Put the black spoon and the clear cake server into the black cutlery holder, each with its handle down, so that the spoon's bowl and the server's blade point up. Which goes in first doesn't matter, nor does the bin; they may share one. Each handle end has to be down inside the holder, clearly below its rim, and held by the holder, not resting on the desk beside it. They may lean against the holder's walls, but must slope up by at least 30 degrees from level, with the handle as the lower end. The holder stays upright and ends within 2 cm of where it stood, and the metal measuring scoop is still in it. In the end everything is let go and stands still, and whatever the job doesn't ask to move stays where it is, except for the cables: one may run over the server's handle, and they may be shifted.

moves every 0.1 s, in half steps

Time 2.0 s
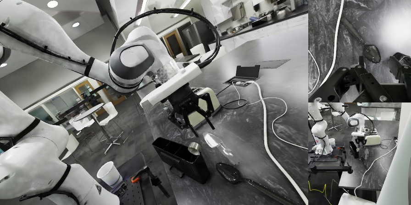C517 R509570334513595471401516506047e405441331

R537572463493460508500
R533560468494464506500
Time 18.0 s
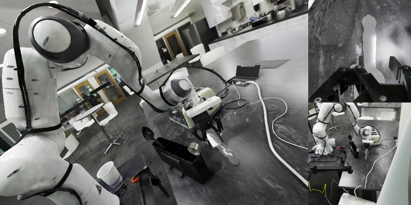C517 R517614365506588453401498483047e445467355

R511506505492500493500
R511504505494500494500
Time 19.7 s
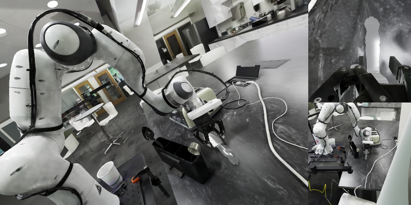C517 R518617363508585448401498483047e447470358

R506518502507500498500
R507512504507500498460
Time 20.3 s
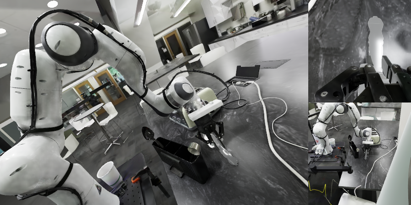C517 R519618363508586449401499483022e448471357

R503510505504500499479
R499490504504500499479
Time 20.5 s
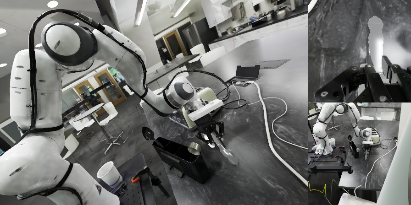C517 R519618363508586449401500483022e448471357

R499472504504500501479
R494428505
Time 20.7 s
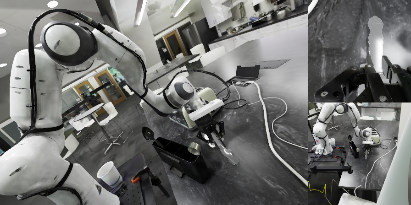C517 R520617363509586450401500483022e447470357

R491386503506498502490
R475352505514494509490
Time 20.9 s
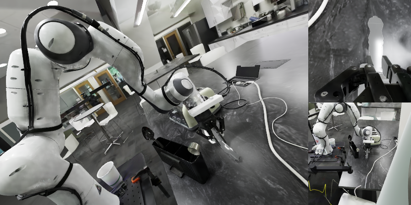C517 R522611365510587452402502483022e445467355

R456334501521490515490
R434330496527486521490
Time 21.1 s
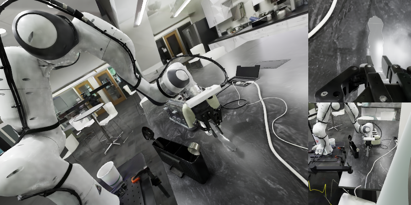C517 R522600366510590457402501481022e440461351

R434374490520488517490
R423382491522486517490
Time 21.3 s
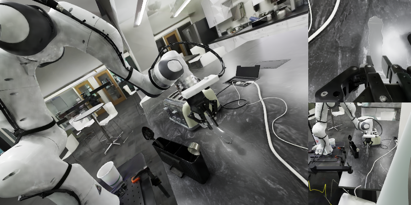C517 R520590366509593463402500478022e433454346

R409386497525482520490
R398378504532480525490
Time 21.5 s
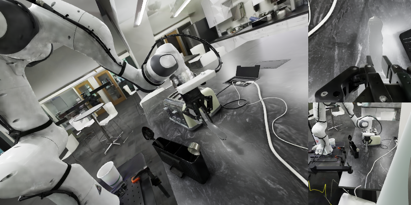C517 R516583366506595470403498475022e427450343

R386372504536476524490
R375370505539476523490
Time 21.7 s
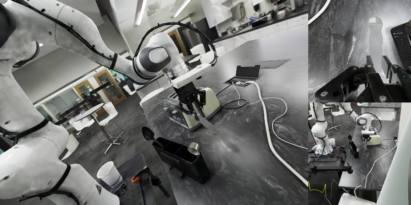C517 R511574367502598480405496470022e418446340

R364386506539474523490
R357400508541474523490
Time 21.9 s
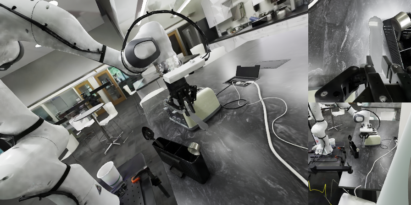C517 R504566368498599489407495465022e408443337

R358426510542472521490
R363444509542474521490
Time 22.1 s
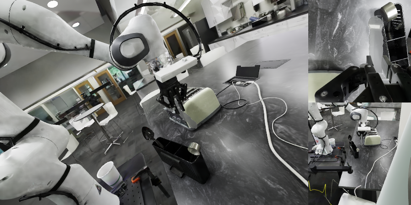C517 R496561369494600499409494459022e400441334

R391464506533480516490
R392478510534478517490
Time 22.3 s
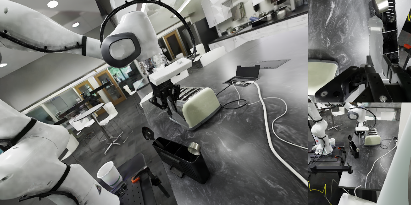C517 R490558368490599506411494455022e394440332

R388488517538476518490
R387504521542476521490
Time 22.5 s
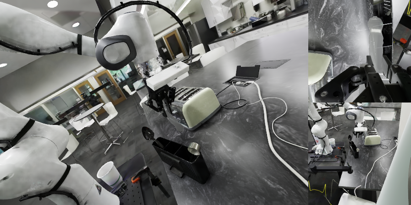C517 R484558369486598513413494450022e390440331

R395512522540478519490
R410512520537480516490
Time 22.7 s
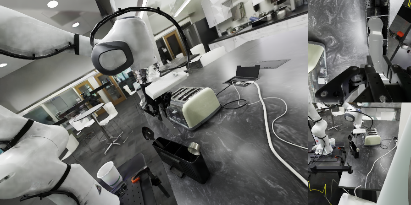C517 R478560369481596521416495446022e389440329

R424514520531482514490
R437514520528484511490
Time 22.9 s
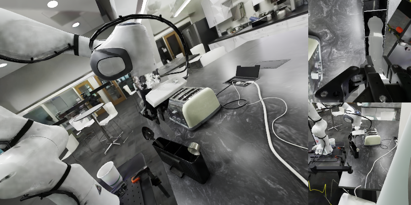C517 R475562370478594525418496444022e389440328

R447512521524486510490
R454508521522488509490
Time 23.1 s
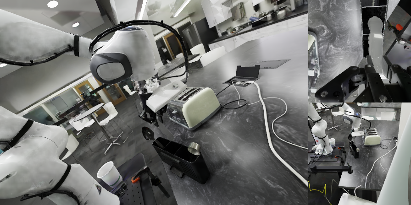C517 R473564370476593528419497442022e389440328

R460508521520488508490
R464508520520490508490
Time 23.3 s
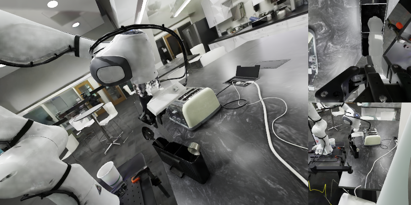C517 R471565370475592531420498440022e389440328

R464508520518490508490
R464508520518490508490
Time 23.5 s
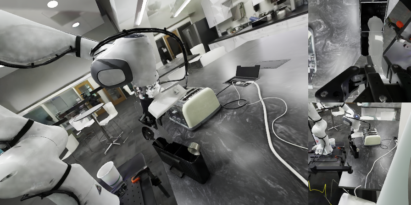C517 R470566370473591532420498439022e390440328

R469504520517492507490
R473498519515492507490
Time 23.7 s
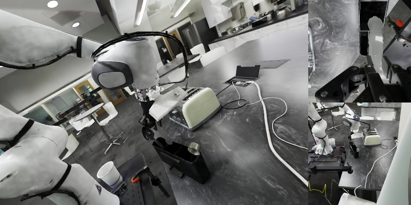C517 R469567370472590533421498439022e391440328

R477494520513494506490
R477492520511494505490
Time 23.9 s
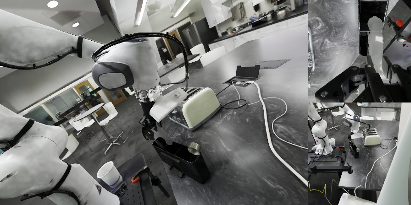C517 R469568370472590534421498438022e391440328

R479490521511494505490
R479490521511494505490
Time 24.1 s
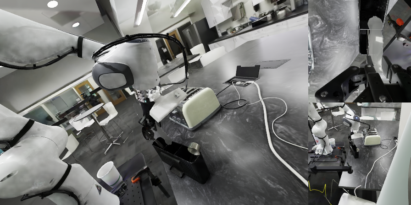C517 R468567371471589535422499438022e391440328

R483492516510496503490
R489492509506498502490
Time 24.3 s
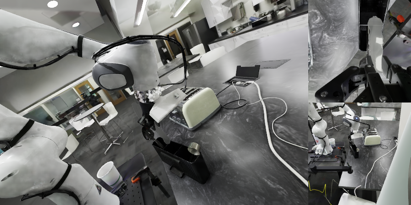C517 R467567372469588536423499437022e391440328

R495494503
R496496501
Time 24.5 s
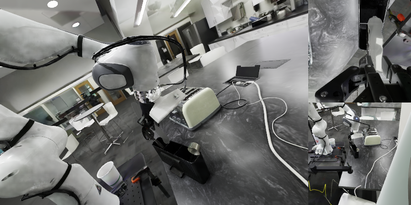C517 R467567373469588537423499437022e391440328

R498496499
hold
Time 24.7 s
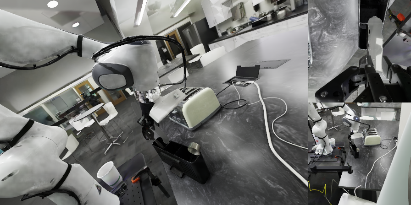C517 R467567373469587537423499436022e391440328

hold
hold
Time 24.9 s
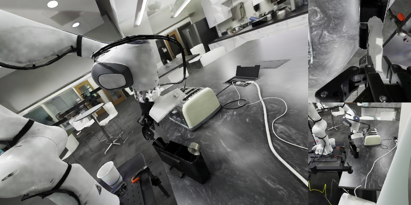C517 R467566373469588537423500436022e391440327

hold
hold
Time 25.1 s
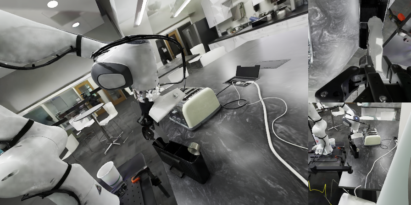C517 R467566373469588537423500436022e390440327

hold
hold
